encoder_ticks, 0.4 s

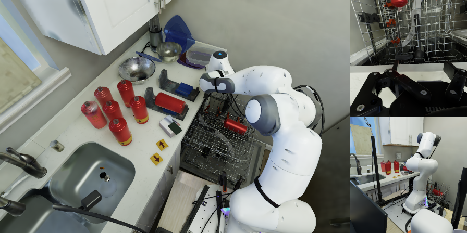R joints 17 32 20 -98 -19 136 -37, 389 -586 19, 3 -13 -99, 11 99 -13, 88. Camera 249 197 878, 25 -50 -83, -89 -45 0
2241,2417,2274,934,1834,3594,1632,88

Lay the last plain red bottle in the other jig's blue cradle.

2201,2576,2160,926,1726,3820,1602,88
